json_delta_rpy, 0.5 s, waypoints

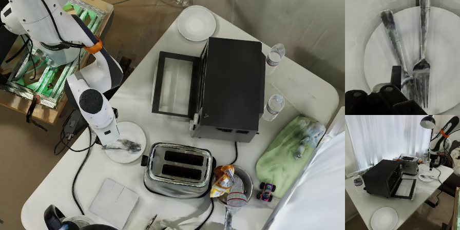R 368 -270 136, 0 0 -100, -7 100 0, 60. Camera 719 -508 1449, -12 28 -95, 92 38 0

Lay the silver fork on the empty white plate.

{"arm": {"position": {"x": -1.2, "y": 3.1, "z": -87.1}, "rotation": {"roll": 0.1, "pitch": 0.2, "yaw": 0.1}, "grip": 0.44}}
